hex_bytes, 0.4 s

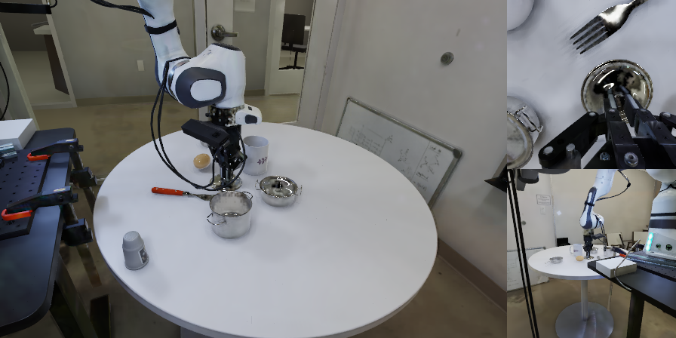R -52 433 671, 0 100 0, -77 0 64, 16. Camera 458, 3 52 85, 100 -6 0

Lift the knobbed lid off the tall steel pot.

8027EF7D68037FF80DA43
